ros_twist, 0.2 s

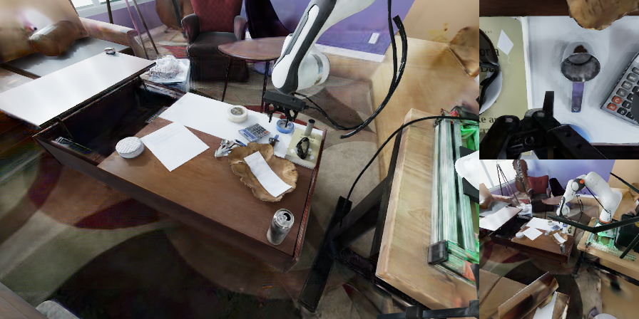R 558 -144 137, -1 0 -100, 98 18 -1, 70. Camera 317 521 665, 36 -55 -75, -81 -58 4

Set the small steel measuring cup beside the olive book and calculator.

twist: {linear: {x: 0.002, y: 0.000, z: 0.002}, angular: {x: 0.00, y: 0.00, z: 0.00}}
gripper: {position: 0.070}
